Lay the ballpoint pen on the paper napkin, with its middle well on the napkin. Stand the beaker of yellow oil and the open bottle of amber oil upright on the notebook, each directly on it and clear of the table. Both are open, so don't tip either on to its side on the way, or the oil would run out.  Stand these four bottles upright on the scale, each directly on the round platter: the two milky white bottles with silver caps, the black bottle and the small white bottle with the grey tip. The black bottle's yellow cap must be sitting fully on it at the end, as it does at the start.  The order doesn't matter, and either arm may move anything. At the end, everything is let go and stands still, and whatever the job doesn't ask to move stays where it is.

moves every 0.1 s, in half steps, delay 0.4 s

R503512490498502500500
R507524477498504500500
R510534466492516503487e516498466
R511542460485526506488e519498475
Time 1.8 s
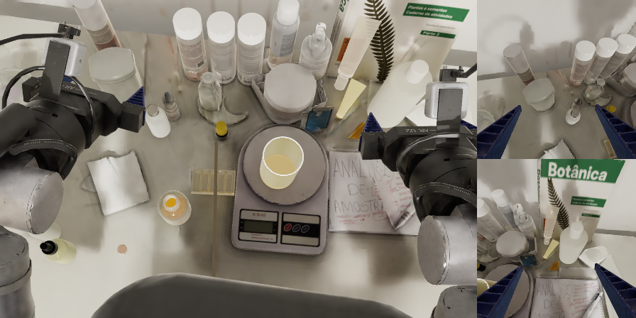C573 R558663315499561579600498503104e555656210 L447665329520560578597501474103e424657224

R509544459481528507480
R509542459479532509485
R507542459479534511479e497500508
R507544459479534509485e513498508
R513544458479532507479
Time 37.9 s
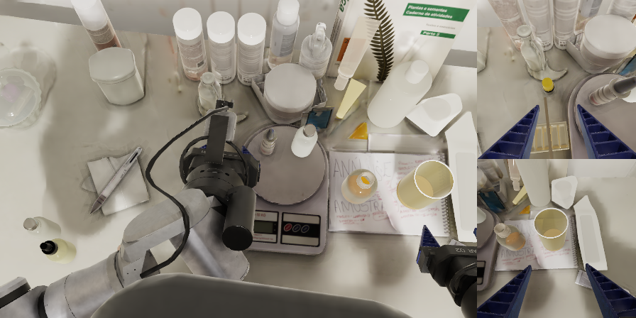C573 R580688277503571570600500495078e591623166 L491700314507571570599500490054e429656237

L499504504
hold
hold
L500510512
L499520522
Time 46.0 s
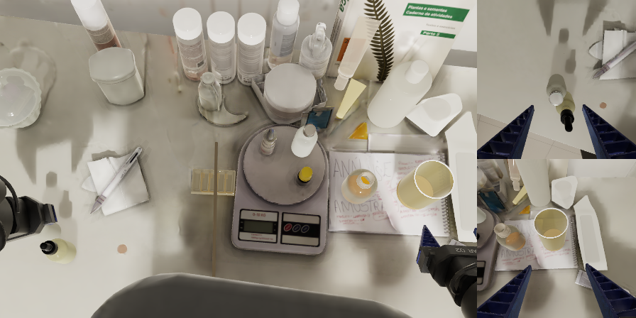C573 R580688277503571571600500495078e591623166 L412694276495598517595500530068e371614221

L498530502
L497546504
L497556506
L497552506
L499544504
L499530504500500500488
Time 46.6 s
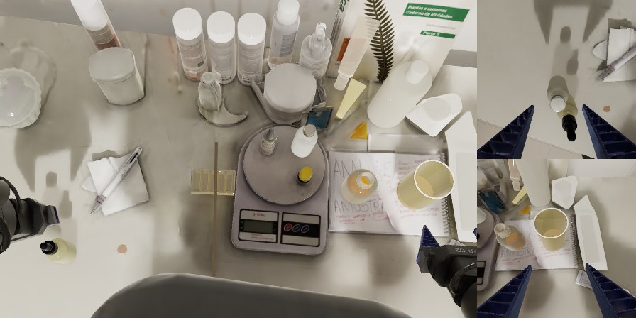C573 R580688277503571571600500495078e591623166 L411699277495598517595500530068e372617220

L500522502500500500488
L500510502500500500460
L502504500500500500460
L502500500500500500460
L502500500500500500465
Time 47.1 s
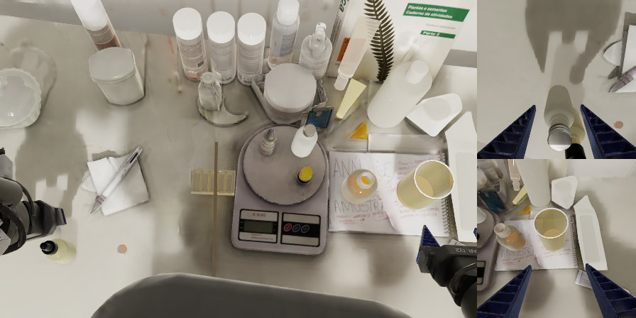C573 R580688277503571571600500495078e591623166 L410710278495598517595500530060e375622220

L502500500500500500465
L502500500500500500465
L499484508
L496468515
L510444533
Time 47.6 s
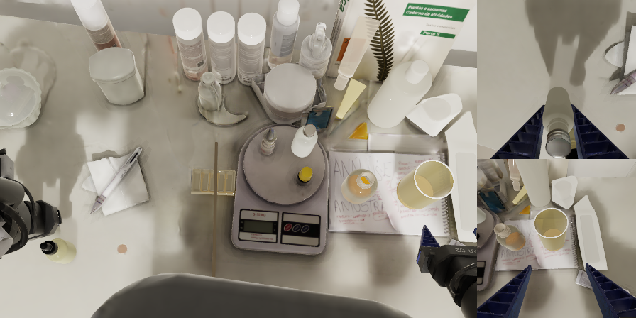C573 R580688277503571571600500495078e591623166 L410711278495598517595500530036e375623221

L529432541
L570444543504508499490
L600464538502516500490
L620480527500530498490
L618486527502540500490
L616490521502544500490
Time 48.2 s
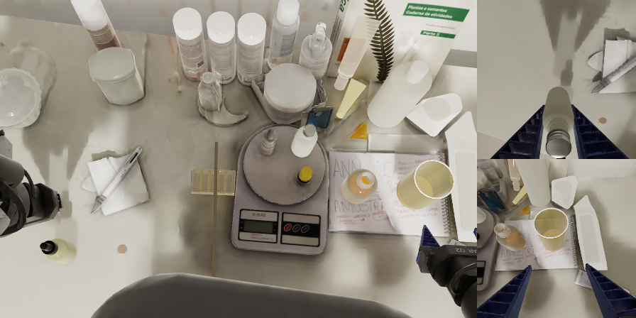C573 R580688277503571571600500495078e591623166 L415700284494599516595501530036e376623228

L611492520500544500490e559506585
L612492522500544500490e562496587
L612490524502544500490
L611490520500544500490
L607492521500544502490
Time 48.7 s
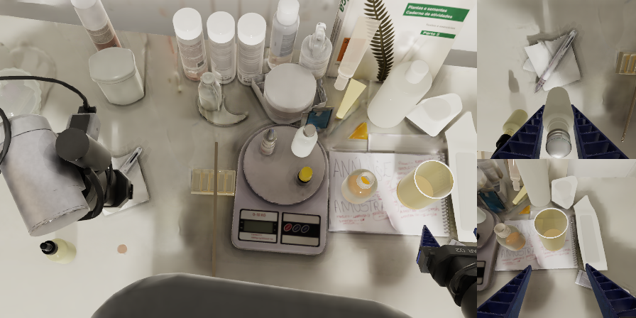C573 R580688277503571571600500495078e591623166 L442696290500598517600500503036e388632246

L608492523500542502490e581476566
L609492520500542500490e583468562
L610492526502540500490
L614494522500536500490
L605500521500524502490
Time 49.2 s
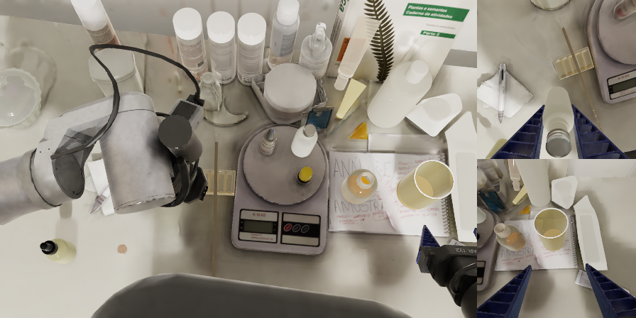C573 R580688277503571571600500495078e591623166 L475694295507599515591500459036e411632266

L595508520500512502490
L563522516
L534532512e534492502
L511534507e512496502
L502526502
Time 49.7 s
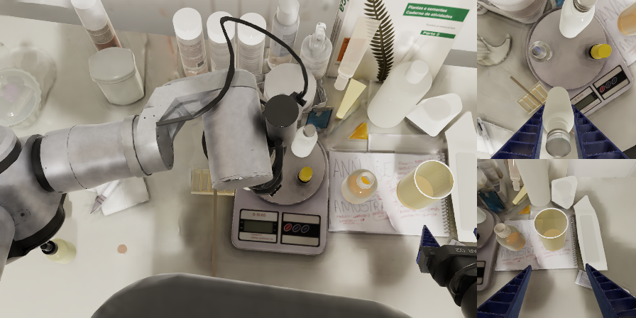C573 R580688277503571571600500495078e591623166 L504693300512599513574500433036e434626276

L498520500
L498516500
L498508500500500500525
L500504500500500500525
L500502500500500500521
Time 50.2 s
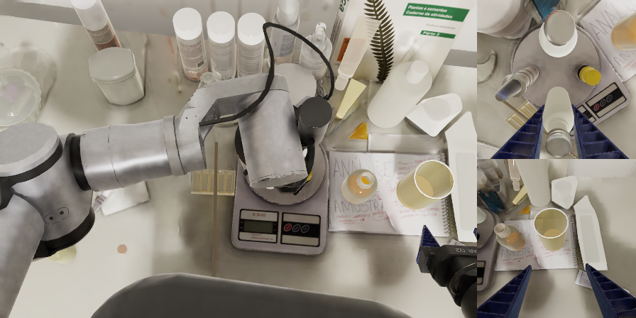C573 R580688277503571571600500495078e591623166 L511700302512599513573500432036e443626276

hold
hold
hold
hold
L498482498
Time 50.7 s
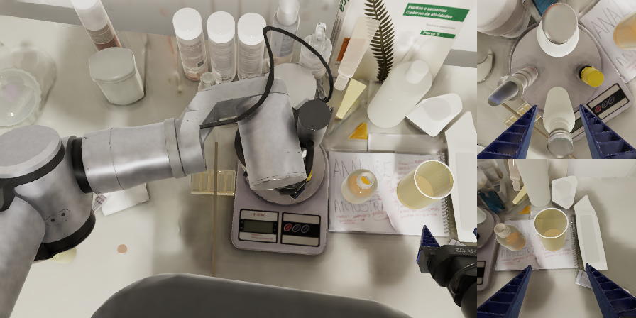C573 R580688277503571571600500495078e591623166 L511701301512599513573500432060e443626276

L496464497
L493430495
L489408491
L461418497
L432440501
L422476502e414474509
L432500501e422476502
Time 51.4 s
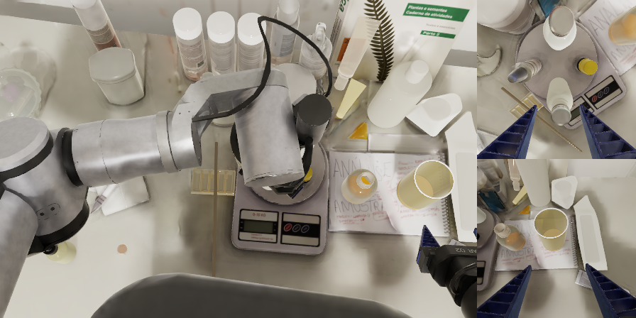C573 R580688277503571571600500495078e591623166 L509692300510599512574500432060e440623278

L444510501
L462508499
L484504498
L496498499
L502496498
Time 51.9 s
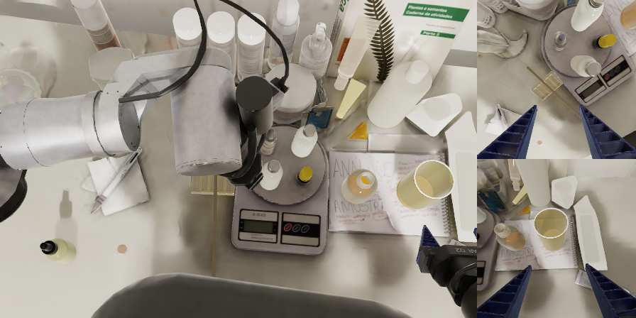C573 R580688277503571571600500495078e591623166 L492683301511599513574500432060e424617280

hold
hold
hold
hold
hold
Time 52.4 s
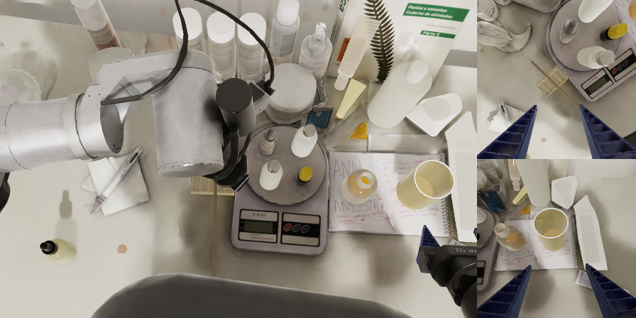C573 R580688277503571571600500495078e591623166 L489684300511599513573500432060e420617279

hold
hold
hold
hold
hold
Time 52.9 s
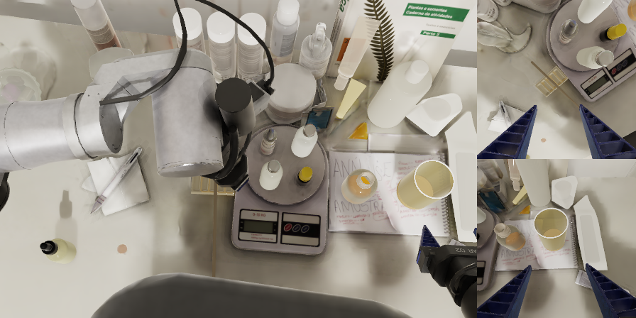C573 R580688277503571571600500495078e591623166 L489684300511599513573500432060e420617279

hold
hold
hold
hold
hold
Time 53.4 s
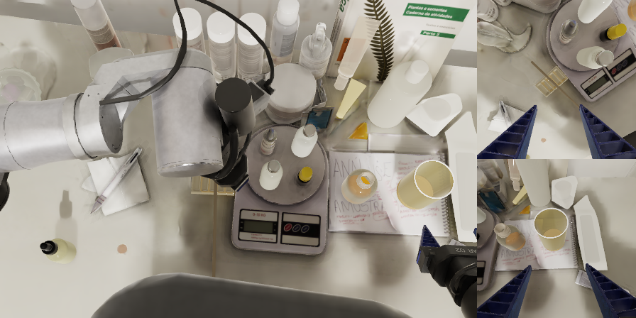C573 R580688277503571571600500495078e591623166 L489684300511599513573500432060e420617279

done
